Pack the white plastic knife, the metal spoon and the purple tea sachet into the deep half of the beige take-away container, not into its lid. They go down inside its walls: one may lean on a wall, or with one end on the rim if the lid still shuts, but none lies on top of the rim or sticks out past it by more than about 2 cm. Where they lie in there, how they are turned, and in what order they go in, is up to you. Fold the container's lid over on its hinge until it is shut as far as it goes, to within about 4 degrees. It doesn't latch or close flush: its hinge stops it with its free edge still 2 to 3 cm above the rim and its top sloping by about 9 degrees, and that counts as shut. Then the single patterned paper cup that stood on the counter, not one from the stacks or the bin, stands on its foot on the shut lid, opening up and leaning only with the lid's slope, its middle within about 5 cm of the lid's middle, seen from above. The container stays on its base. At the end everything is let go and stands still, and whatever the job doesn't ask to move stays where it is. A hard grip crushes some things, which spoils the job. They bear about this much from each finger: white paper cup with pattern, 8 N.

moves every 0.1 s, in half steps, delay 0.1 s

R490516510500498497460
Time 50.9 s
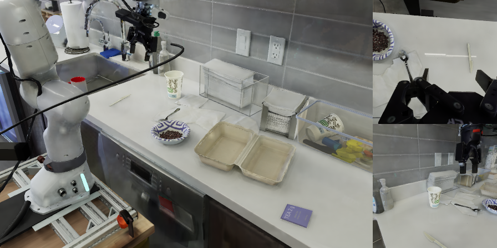C530 R448613576478597494428488568089e401524480

R479532523502496496460
R458564544503492490460
R439592562505488486460
R424614576504486482467
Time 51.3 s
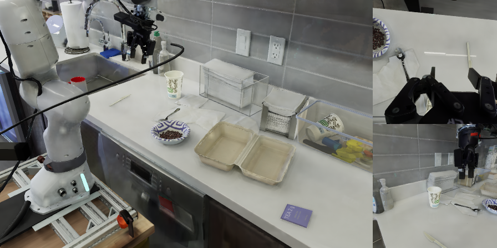C530 R444619581480598495425488565056e401524482

R419624579505486479476
R421628581505484479486
R422628583506484478500
R428622581506486481500
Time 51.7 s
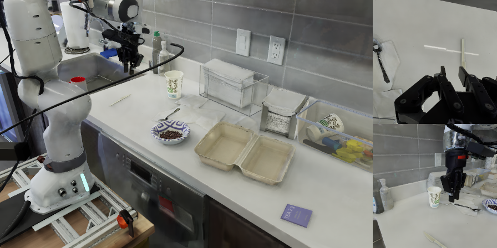C530 R431637594490599497419494558032e403525490

R431618578506488481500
R448594564504490485500
R461572551503492488500
R481540534504496492500
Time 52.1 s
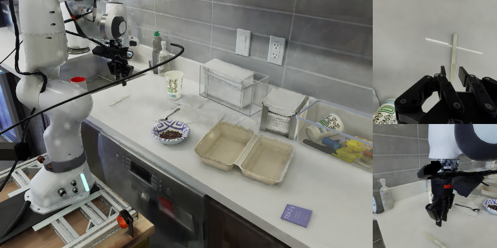C530 R421654603498600498415499552032e407528500

R495514524
R503500518
R504494512
R503494510
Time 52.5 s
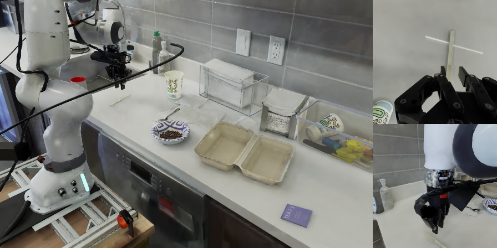C530 R420656605499600499414499551032e408529503

R502496509
R500496507
R499498506
R498500504
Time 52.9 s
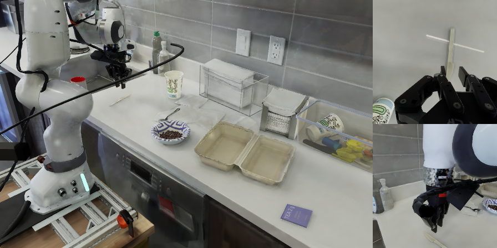C530 R420655606500600500414500552032e408529503

hold
hold
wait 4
R496516495
R491530492
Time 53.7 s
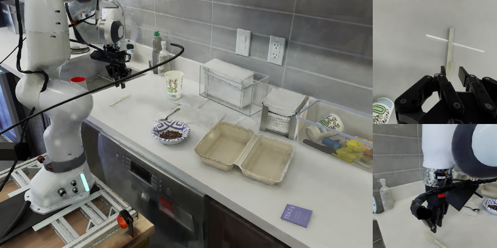C530 R420656606500600500414500552032e408530504

R486556488498502501500
R484576482
R487576482
R492568486
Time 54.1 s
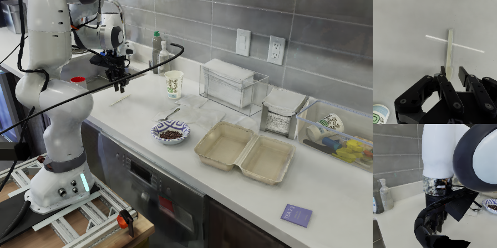C530 R418663605500600500415500552032e409531507

R497550490
R501536492
R503528490
R506526491
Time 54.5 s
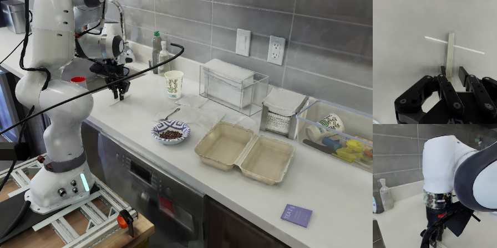C530 R417671605499600499415500552032e411534512

R507518490
R506516488
R506516488
R506516488
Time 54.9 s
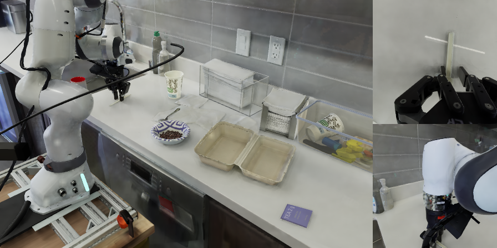C530 R417672605500600500415500552032e412534512

R506516488
R506516488
R506516488
R506516488
R506516488
R505516486
R505516486
R505516486
R505516486
R505510486500500500469
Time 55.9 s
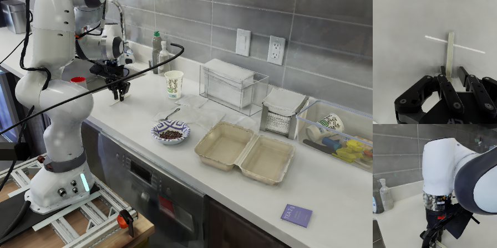C530 R417672606500600500415500552032e412534512

R505504486500500500469
R505504486500500500472
R504500482497500500482
R504500482497500500490
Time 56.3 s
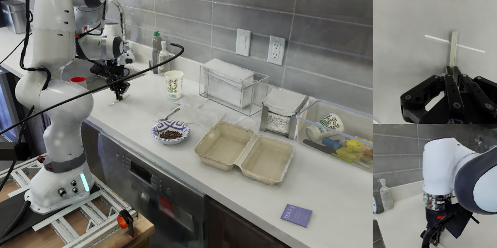C530 R417671606500600500415500552011e412534512

R504500482497500500490
R504476482497500500490
R504454482
R533436453
R563418424
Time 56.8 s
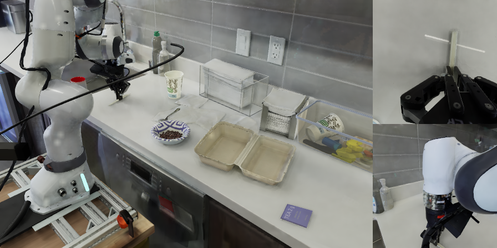C530 R418670606500600501415500553010e411533510

R597426389
R619440362
R628456346
R624466341498496501490
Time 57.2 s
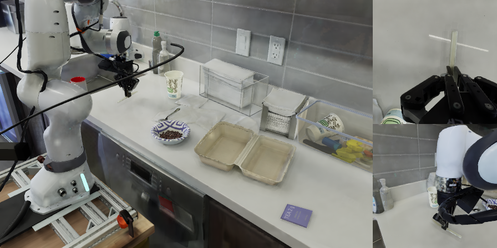C530 R432663595501600500416501554010e410529501

R618468343500494503490
R613468350501494502490
R612468355502494503490
R610470359502494503490
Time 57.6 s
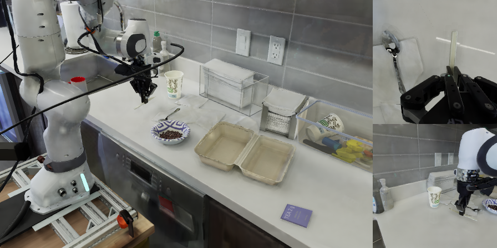C530 R456661572502600498415502553010e408526490

R608470360502496503490
R609472362502496503490
R608472363502494503490
R609472365502494503490
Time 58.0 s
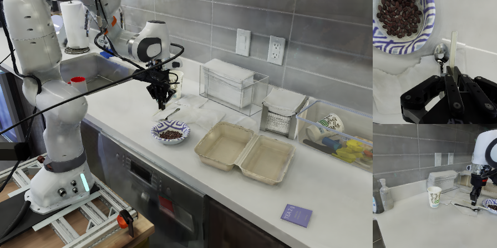C530 R476659553502600499415502553010e409525484

R607472366501494504490
R609472368501494504490
R614470371501492504490
R618470373500492503490
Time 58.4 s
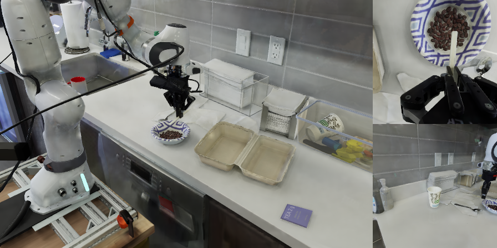C530 R492657535502600500415501553010e411525480

R620474376500492503490
R624480378498492504490
R625484380499492506490
R628486381499494506490
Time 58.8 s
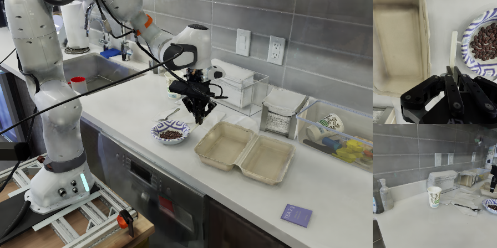C530 R513653513503600499414503551010e416526479

R626492387500494507490
R622498395502494506490
R593528427503494508490
R566556454505494506490
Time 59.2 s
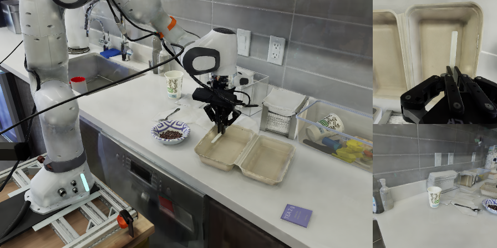C530 R531653495503600498414504551010e426529481

R534578485505494506490
R518586501504494505490
R510572507504496502490
R510556510506496501490
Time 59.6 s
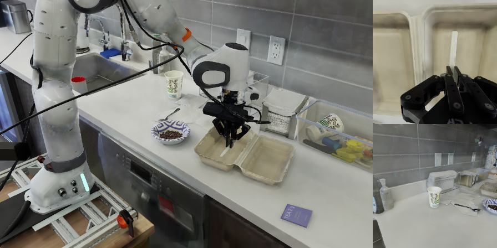C530 R533664492500600497414502550010e435533485

R508528511507496500490
R508508511507496500490
R507494510507498500490
R507490510509498498490
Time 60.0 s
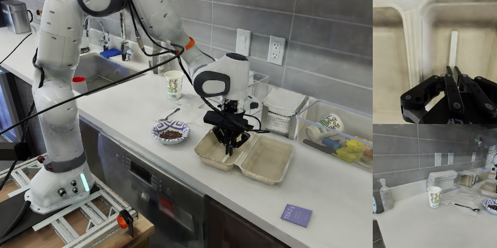C530 R534670492500600496413502550010e439535487

R504492509507498500490
R504492509507498500490
R503492508507498500490
R501494504
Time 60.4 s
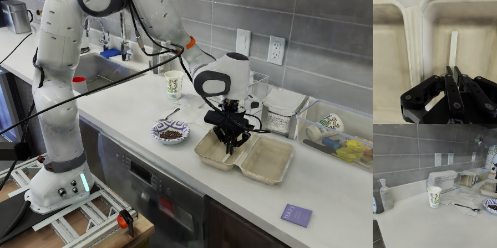C530 R535670493500600499413501550010e439535487

R498496501
R497496500
R496496501
R497496502
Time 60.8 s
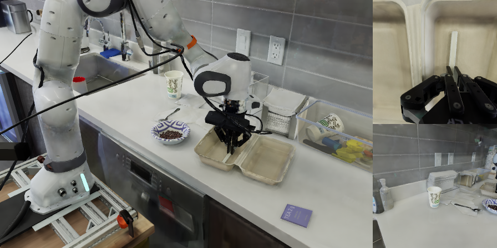C530 R535670493500600500413500549010e439535486

R497496502
R496496501
R497496500
R497496500
R496498498
R494500499
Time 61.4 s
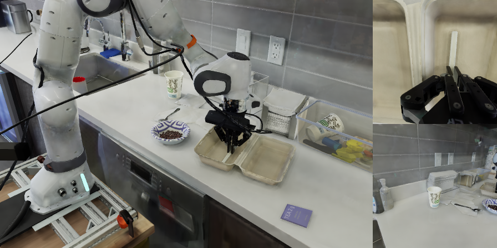C530 R535669493501600500413500549010e439535486

R494500499
R494500499
R496500498
hold
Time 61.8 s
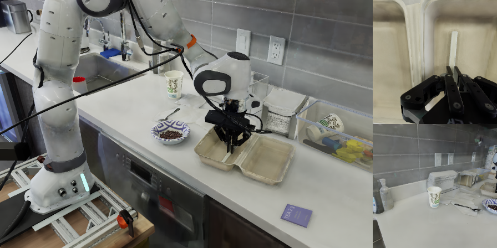C530 R535669493500600500413500549010e439535486

hold
R499500498500500500514
R497500500500500500514
R499500498500500500514
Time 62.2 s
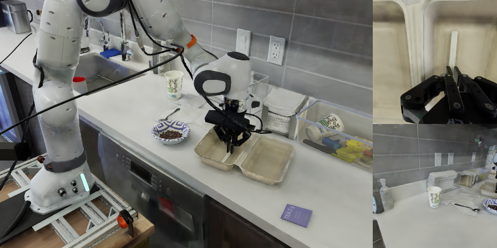C530 R535669493500600500413500549020e439535486

hold
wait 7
R500478500
R500456500
R488418514497500500506
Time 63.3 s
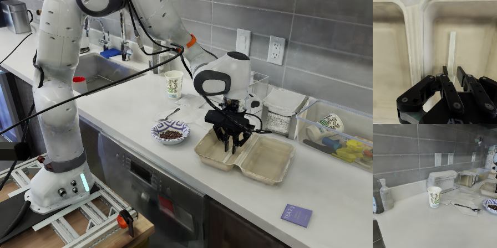C530 R534668493500600501413499549025e437534485

R479386525497500500506
R449402565
R422432600
R398468625
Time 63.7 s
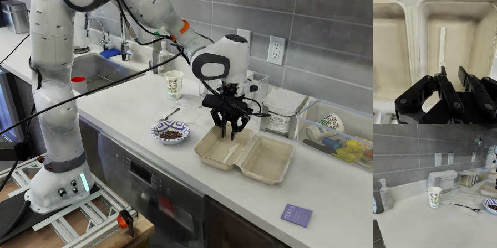C530 R530653501500600502412499548031e428530483

R385494634
R385502634
R390502631495502496500
R396500629496504495500
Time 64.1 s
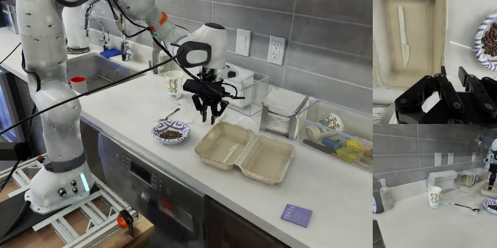C530 R514653520498600501412497548031e420527482

R399498629498504494500
R402498630497504492500
R403498631497504492500
R409498627497504492500
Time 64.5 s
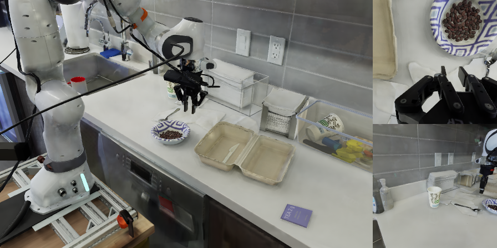C530 R495652543497600500412497548031e414526484

R414500623500504493500
R435500598500504493500
R454502576500504493500
R480502544498504494500
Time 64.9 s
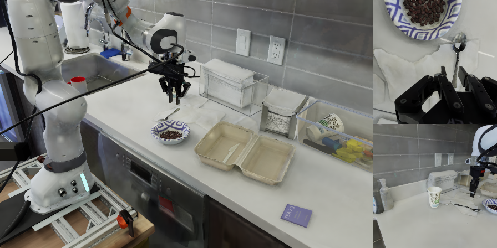C530 R482652559497600500412498548031e412525486

R499502526498504494500
R511504514498504494500
R514504512498504494500
R514504512498504494500
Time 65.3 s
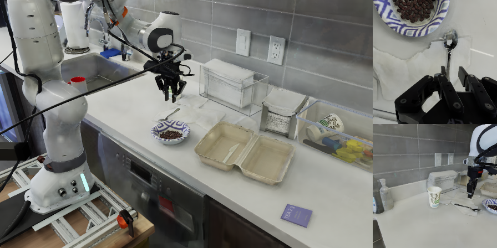C530 R480652561498600500412498548031e411525486

R514504512498502494500
R511504512
R508504511
R506504511
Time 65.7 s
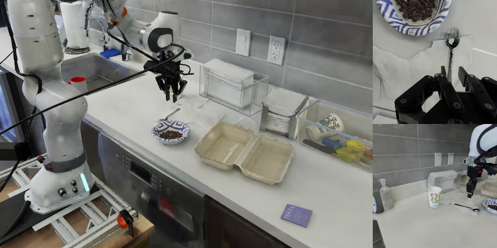C530 R481652561500600499413500549031e411525487

R503504508
R502504503
hold
hold
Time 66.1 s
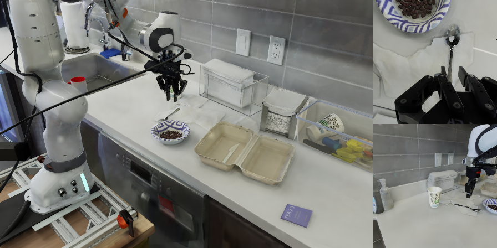C530 R482652563500600499413501549031e412526488

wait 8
R492514496
R484530492
R477558489
R472580489
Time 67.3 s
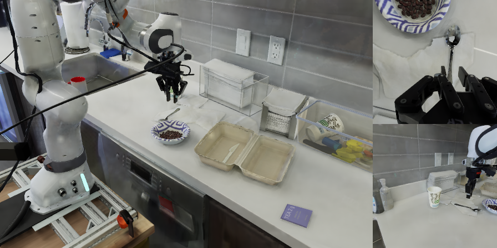C530 R481655562500600499413501549031e413526489

R476586491
R481584494
R489566498
R493548500
